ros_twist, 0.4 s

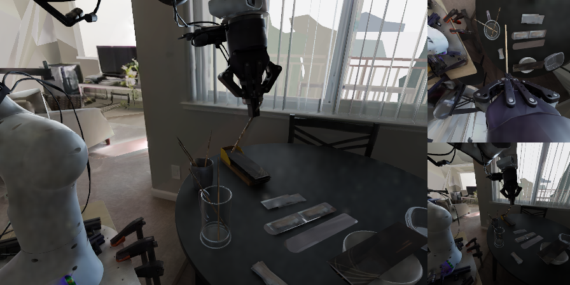R 390 -145 425, 3 -21 -98, 96 -25 8, 4. Camera 52 -504 562, 51 76 -39, 83 -56 1

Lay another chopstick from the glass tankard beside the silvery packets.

twist: {linear: {x: 0.110, y: 0.006, z: -0.017}, angular: {x: 0.22, y: 0.00, z: 0.04}}
gripper: {position: 0.000}
